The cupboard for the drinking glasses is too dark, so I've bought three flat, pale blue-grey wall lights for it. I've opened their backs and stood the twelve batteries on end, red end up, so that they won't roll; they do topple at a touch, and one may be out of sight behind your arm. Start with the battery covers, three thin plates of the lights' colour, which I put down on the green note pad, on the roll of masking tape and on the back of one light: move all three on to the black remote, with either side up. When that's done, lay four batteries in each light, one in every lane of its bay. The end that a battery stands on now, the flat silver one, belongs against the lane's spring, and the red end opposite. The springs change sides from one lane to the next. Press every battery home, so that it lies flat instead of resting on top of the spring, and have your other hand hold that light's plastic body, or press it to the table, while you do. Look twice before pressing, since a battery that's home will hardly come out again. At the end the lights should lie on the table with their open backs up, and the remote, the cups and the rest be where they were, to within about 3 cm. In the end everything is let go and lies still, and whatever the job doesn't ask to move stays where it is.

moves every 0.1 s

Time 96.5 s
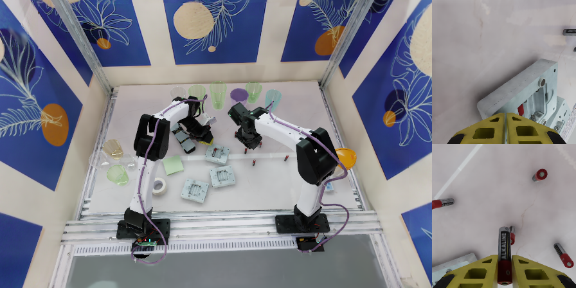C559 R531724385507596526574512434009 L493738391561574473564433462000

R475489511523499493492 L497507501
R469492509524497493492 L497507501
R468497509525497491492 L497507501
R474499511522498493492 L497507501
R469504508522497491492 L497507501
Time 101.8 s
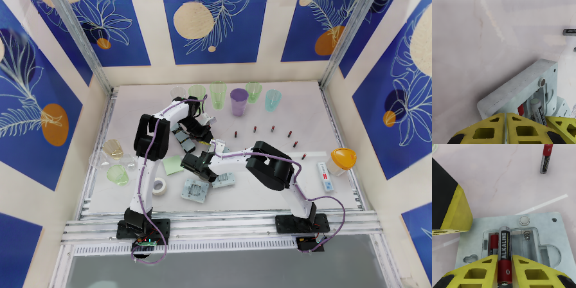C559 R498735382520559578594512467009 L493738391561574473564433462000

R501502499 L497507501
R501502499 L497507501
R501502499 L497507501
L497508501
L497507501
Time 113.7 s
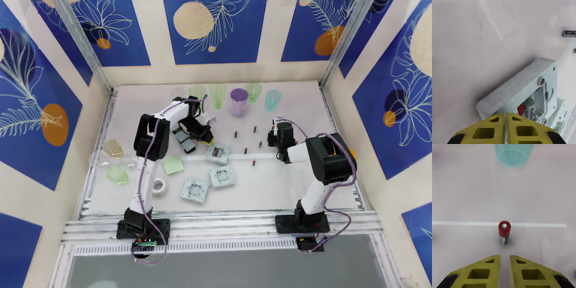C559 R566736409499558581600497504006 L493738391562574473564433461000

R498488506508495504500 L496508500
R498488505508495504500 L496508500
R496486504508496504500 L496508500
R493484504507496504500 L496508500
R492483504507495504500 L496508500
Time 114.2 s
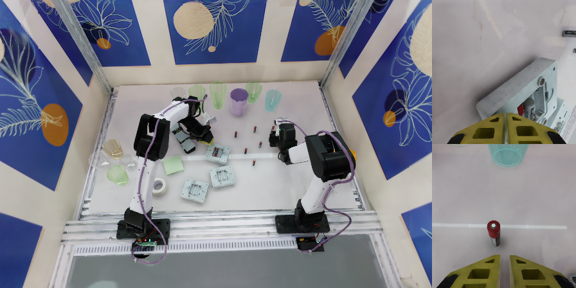C559 R568737410499557582600497504006 L493738391562574473564433461000

R492484503507495504500 L496508500
R492484503506496503500 L497508500
R492484503506496503500 L496508500
R493486502505497503500 L496508500
R495486502505497502500 L496507500
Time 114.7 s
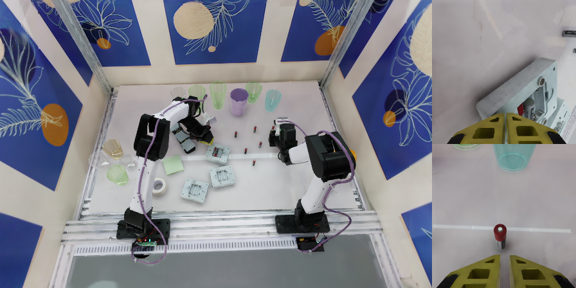C559 R567736410495555583600499507006 L493738391562574473564433461000

R497488502504498502500 L496507500
R498488502504499501500 L497508500
R500491503 L497508500
R501495501 L496508500
L497508500
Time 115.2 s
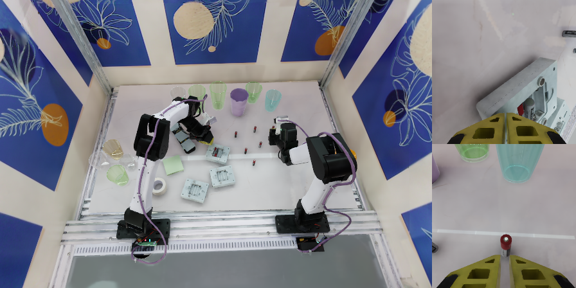C559 R566733411493552585600500508006 L493738391562574473564433461000

L496508500
L496507500
R501502499 L497508500
R501502499 L496508500
L496507500
R501506504499501500529 L496508500
R501509507499501500529 L497508500
R501511509499501500515 L497507500
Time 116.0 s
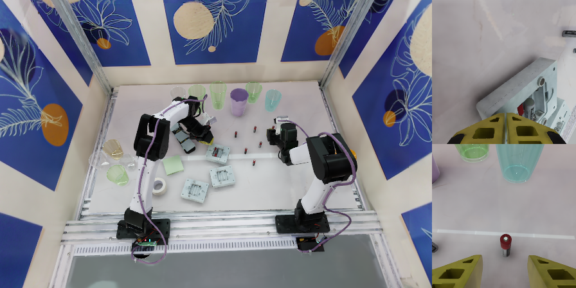C559 R566733411493552585600500508034 L493738391562574473564433461000

R500512511 L496508500
R500512513 L496508500
R499508515 L497508500
R499506517 L496508500
R499506517 L496508500
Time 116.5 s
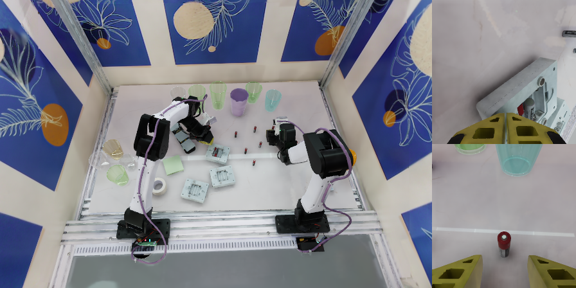C559 R566737413493553584600500508034 L493738391562574473564433461000

R499506516 L496508500
R499505513 L497507500
R499504511 L497508500
R499503510 L496508500
R499504509 L496508500
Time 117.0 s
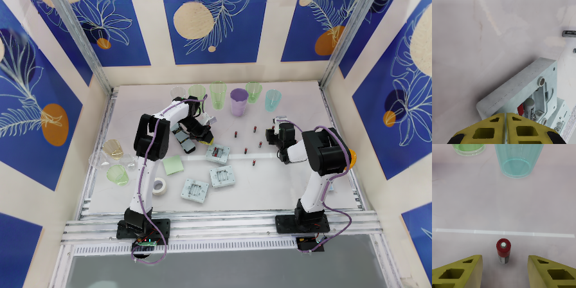C559 R566737414494553585600500508034 L493738391562574473564433461000

R499504509 L496507500
R499504509 L497507500
R499503507 L497507500
R500501504 L497508500
L496508500
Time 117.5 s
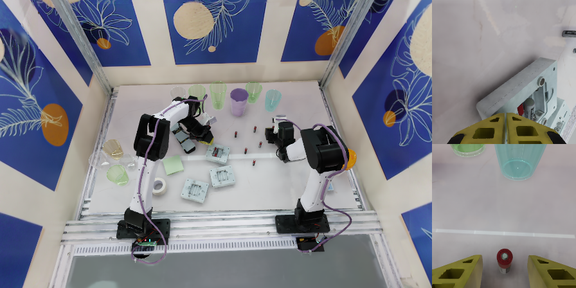C559 R566738416494552585600500508034 L493738391562574473564433461000

L496508500
L497508500
L496508500
L497508500
R500501500500500500466 L497508500
R500501500500500500466 L496507500
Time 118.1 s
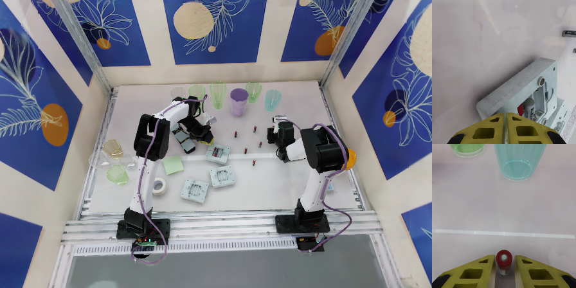C559 R566738416494552585600500508011 L493738391562574473564433461000

R500500500500500500487 L496508500
R500500499500500500492 L496508500
R500500499500500500492 L497508500
R500500499500500500492 L496508500
L496508500
L497508500
L496508500
L497507500
R500495499 L497508500
R500490499 L496507500
R500481499 L496508500
R500471499 L497508500
R492464496492500502492 L496508500
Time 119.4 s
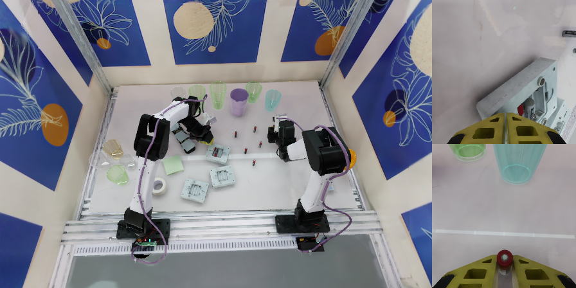C559 R566735416494552585600500507009 L493738391562574473564433461000

R484464492484500504492 L496508500
R475472485476501506492 L496508500
R467485473470500507492 L497507500
R462500462464500506492 L497508500
R462507455462501506492 L496508500
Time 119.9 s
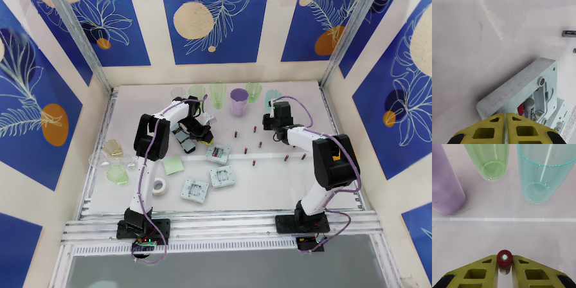C559 R555720417489566574599509507009 L493738391562574473564433461000

R475508460470502504492 L496508500
R474508459472502504492 L496508500
R471509458471502504492 L496508500
R472506464475501504492 L496507500
R467507464474500504492 L496508500
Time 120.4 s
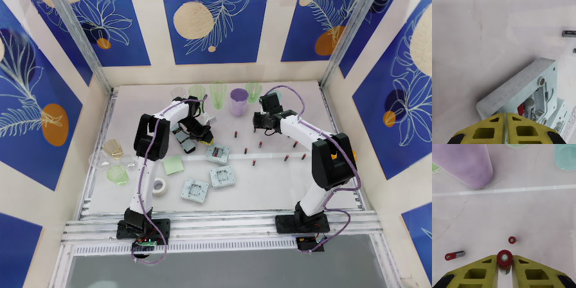C559 R544716410485580557599517503009 L493738391562574473564433461000

R467514459471501504492 L497508500
R471515461472501502492 L497508500
R467514459472500503492 L497507500
R466514457471501503492 L496507500
R471514460473501503492 L496508500
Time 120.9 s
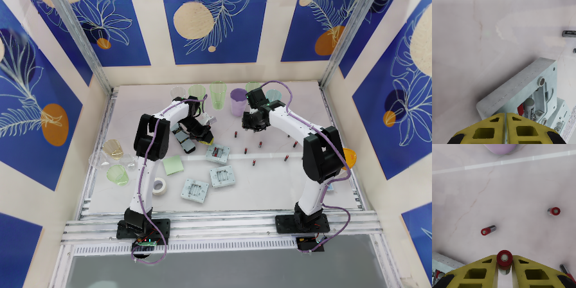C559 R530718404479590538597523499009 L493738391562574473564433461000

R469515457472501503492 L497508500
R468516455470501503492 L497508500
R473514459473501502492 L496508500
R470516457472500502492 L496508500
R470518454469500502492 L496507500
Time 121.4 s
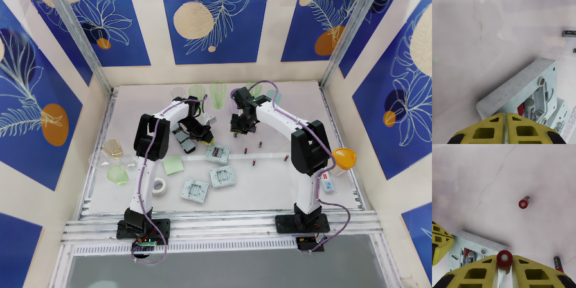C559 R518721398473595517596528492009 L493738391562574473564433461000

R476515459473500501492 L497508500
R477517458473500501492 L497508500
R482516458473500501492 L496507500
R482514461474500501492 L496508500
R487512464477500500492 L496507500
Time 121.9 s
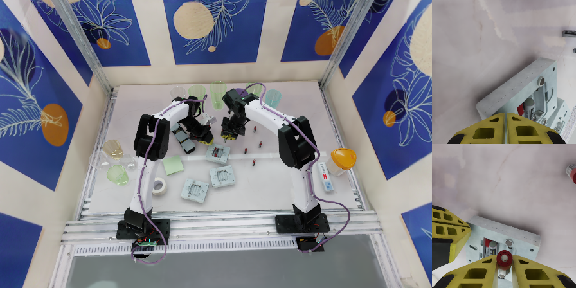C559 R508727393467595499594532486009 L493738391562574473564433461000

R490511464478500499492 L497508500
R492509465479499499492 L496507500
R493509467480499499492 L496508500
R494510467481499498492 L496508500
R495509467482499498492 L497508500
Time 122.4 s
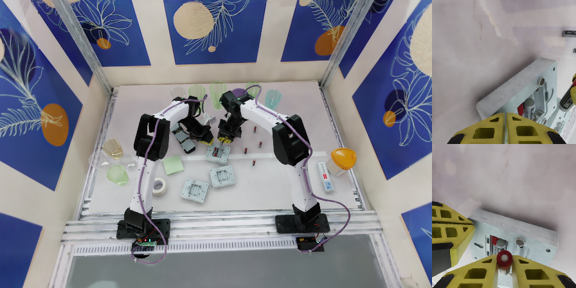C559 R504730391464593489593533482009 L493738391562574473564433461000

R495508467482499498492 L496508500
R495507468482499498492 L496508500
R496506469483499497492 L497508500
R499505470484499497492 L497507500
R501503470486499496492 L496508500
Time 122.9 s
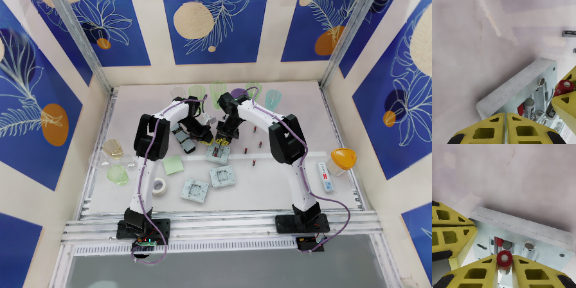C559 R501732389462591483592534480009 L493738391562574473564433461000

R502502471487499496492 L496508500
R503502472487499496492 L497508500
R503502472488498496492 L496508500
R503502472488498495492 L496508500
R504502475489499495492 L497508500
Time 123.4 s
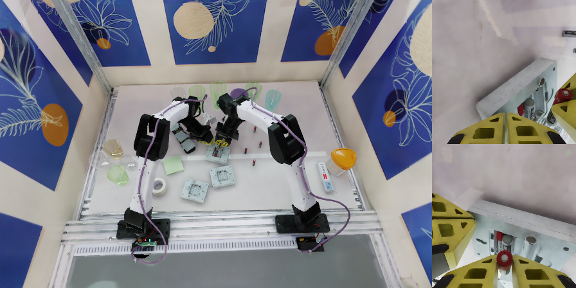C559 R500732386463591480592533480009 L493738391562574473564433461000

R505502479490499496492 L496507500
R507501485492500496492 L496507500
R507500491495500497492 L496508500
R505499495497500498492 L497508500
R503499498 L497508500
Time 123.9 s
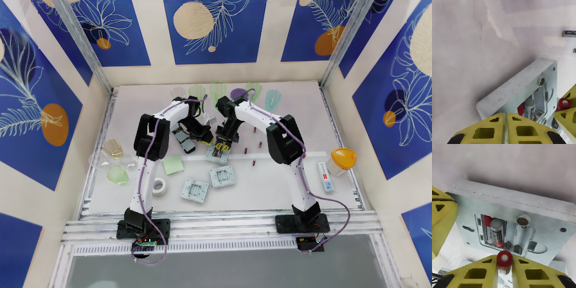C559 R502732382466590472593528478009 L493738391562574473564433461000

L496507500
L496507500
R500500502 L496508500
R500500502 L497508500
R500501502 L496508500
L496508500
L496508500
L497508500
L497507500
L496507500
L496508500
R499501500 L496508500
R498503499 L497508500
R496505499500500501492 L496508500
R496506499 L496508500
R496507499 L496508500
R496508499 L496508500
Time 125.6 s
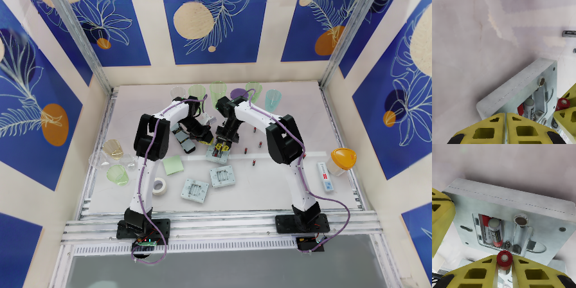C559 R502733382466590472593528478009 L493738391562574473563433461000

R496509499 L497508500
R496510499 L496507500
R497511498 L496507500
R498512497 L496508500
R498511496 L496508500
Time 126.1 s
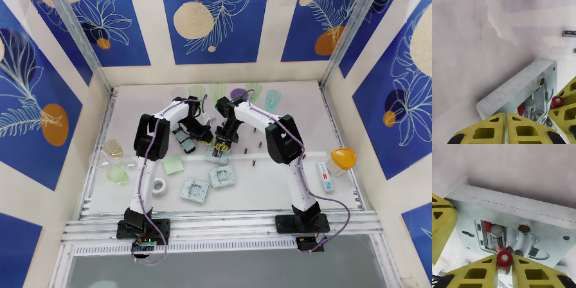C559 R501734382466590472593529478009 L493738391562574473563433461000

R498510496 L496507500
R498509496 L496508500
R498508496 L496508500
R498508496 L496508500
R498508496 L496508500
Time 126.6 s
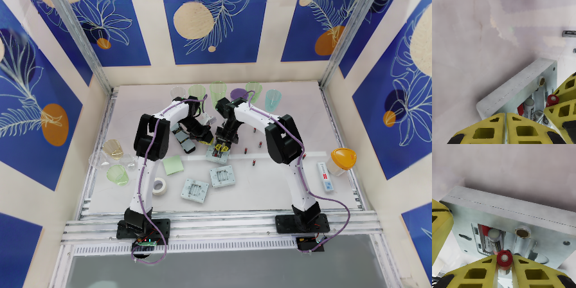C559 R501735382466590472593529478009 L493738391562574473563433461000

R498506497 L496508500
R498503498 L496508500
R498501499 L496507500
L496508500
L496508500
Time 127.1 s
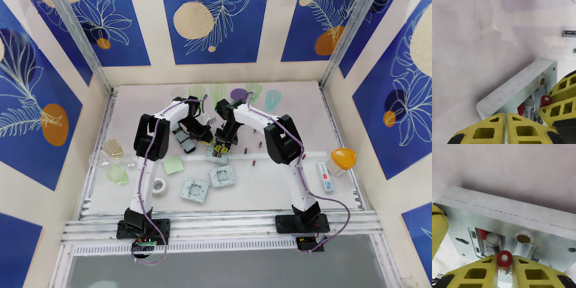C559 R500736381466590472593529478009 L493738391562574473563433461000

L496508500
L496508500
L497507500
R501497500 L496508500
R501494500 L496507500
R501494499 L496508500
R500495498 L496508500
R500495498 L497508500
R500496498 L496508500
R501497499 L496508500
R501498499 L496507500
R501499499 L496508500
R501501499 L496508500
L497508500
L496508500
L496508500
L496508500
L496507500
L496508500
L496508500
L496508500
L496508500
L496508500
L496508500
L496508500
L496508500
R500498500500500501514 L497508500
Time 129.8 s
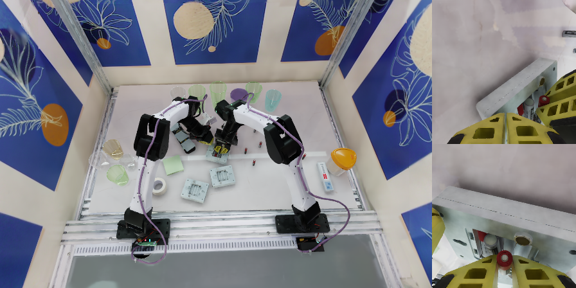C559 R500737381466590472593529478010 L493738391562574473563433461000

R500498500500500501505 L496507500
L496507500
L496508500
R501498501 L496508500
R501498501 L496508500
R501498501 L496508500
R501494501 L496508500
R501489501 L496507500
R501485501 L496507500
R501482501 L496508500
